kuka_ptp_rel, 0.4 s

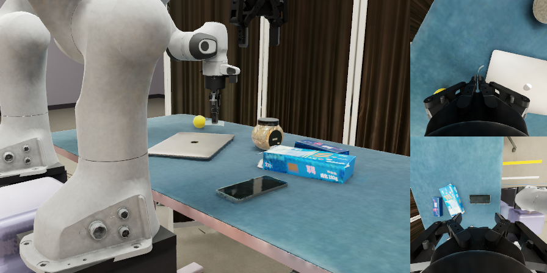R joints -1 -41 0 -152 1 113 44, 337 -251 324, 4 2 -100, -100 0 -4, 85. L joints 0 34 0 -106 0 140 1, 642 244 63, 0 0 -100, -72 -69 0, 3. Camera -277 -827 320, 62 76 -23, 77 -63 0

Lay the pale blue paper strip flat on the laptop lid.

L: PTP_REL {A1 -0.13, A2 -0.46, A3 0.07, A4 -0.31, A5 -0.06, A6 -0.09, A7 -0.03}
L: GRIP(0.1)
